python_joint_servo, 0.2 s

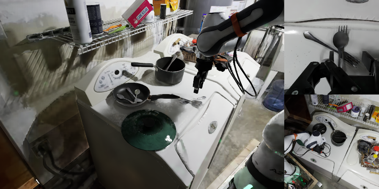R joints -6 -20 -9 -150 -4 130 -29, 385 -105 96, -4 1 -100, -30 95 2, 57. Camera 13 533 548, 64 -50 -58, -60 -80 2
arm.servo_j([-0.104, -0.345, -0.166, -2.613, -0.075, 2.264, -0.498])
arm.gripper.move(0.057)

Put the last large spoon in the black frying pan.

arm.servo_j([-0.109, -0.356, -0.184, -2.683, -0.088, 2.366, -0.543])
arm.gripper.move(0.056)
